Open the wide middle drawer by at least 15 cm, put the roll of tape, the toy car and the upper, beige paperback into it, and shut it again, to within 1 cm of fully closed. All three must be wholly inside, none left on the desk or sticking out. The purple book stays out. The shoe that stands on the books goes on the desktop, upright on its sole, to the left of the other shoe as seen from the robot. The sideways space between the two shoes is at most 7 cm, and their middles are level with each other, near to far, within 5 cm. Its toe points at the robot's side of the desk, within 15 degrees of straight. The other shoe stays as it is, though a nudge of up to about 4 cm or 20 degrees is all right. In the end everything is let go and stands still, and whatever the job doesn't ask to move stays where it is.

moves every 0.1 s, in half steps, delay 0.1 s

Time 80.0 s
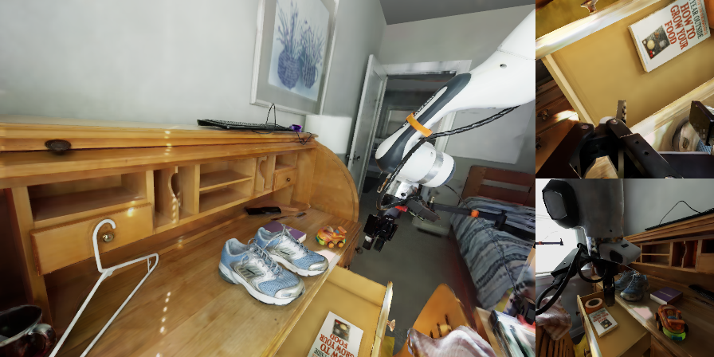C514 R590586397470594483418466453062e630442328

R481508593519440494500e476530557
R468514643529406491500e465550591
R460528685532382488500e458572623
R458544710532366486500e457594646
R462554717527364484500e464610655
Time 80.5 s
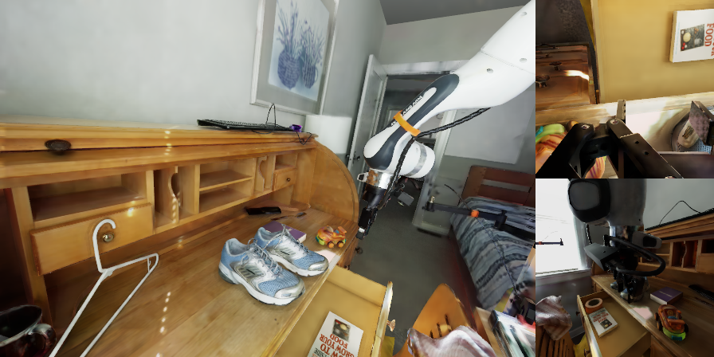C514 R588584415485598490446484417062e627446334

R468560707520374484500e472616649
R475556679514394484500e483610630
R484548634508422490500e492590599
R489536583499452496500e498564567
R493526544496474501500
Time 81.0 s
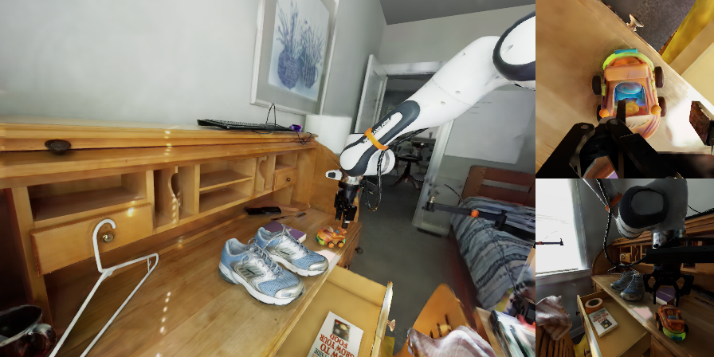C514 R583589446500600502509502400062e622459352

R497518520493486502500
R499514510493490502500
R500514506493492502500
R501514504493494502500
R501514504493496502500
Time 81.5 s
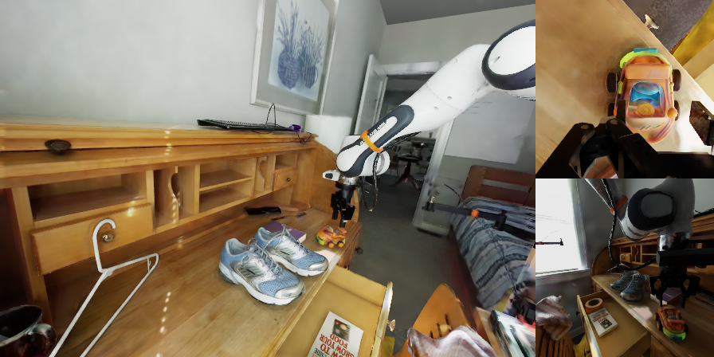C514 R583590449501600502516502401062e622462355

R501512504
R499508504
R497504501
R496500499
R497496497
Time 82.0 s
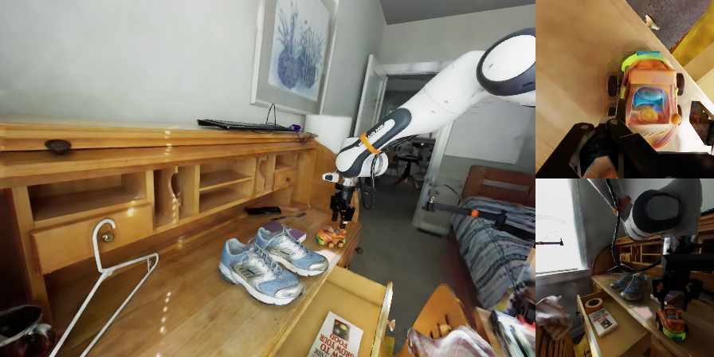C514 R583593450500600500517500402062e623464358

R497496497
R499496497
R501496496
R501498496
R501498496
R501498496
R501498496
R499512497500502500526
R498528499500502500526
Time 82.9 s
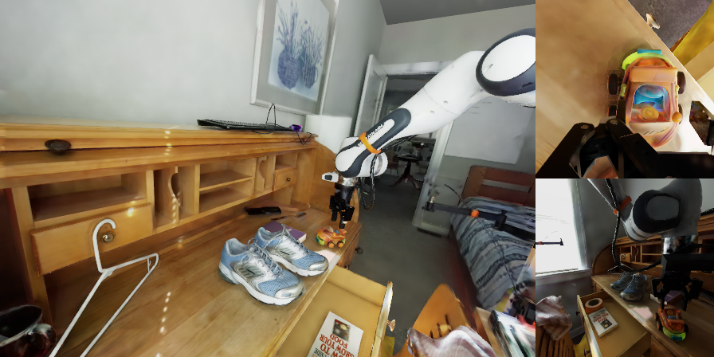C514 R583593450500600500518500402064e622464358

R498538499500502500523
R497548501500502500512
R496540505
R495538509
R494534513
